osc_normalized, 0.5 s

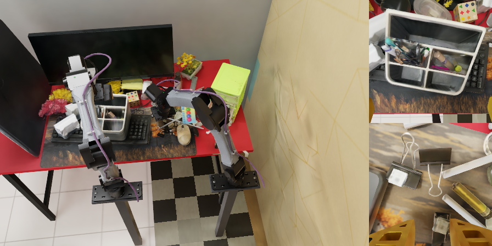R 349 38 40, 33 10 -94, 27 -96 -1, 25. L 276 293 304, 46 -1 -89, 1 -100 2, 93. Camera -558 24 1265, 57 -6 -82, -10 -99 0

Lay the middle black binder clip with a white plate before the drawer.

[0.000, 0.000, -0.018, 0.002, 0.002, 0.003, 0.46, 0.000, 0.000, 0.000, 0.000, 0.000, 0.000, -1.00]
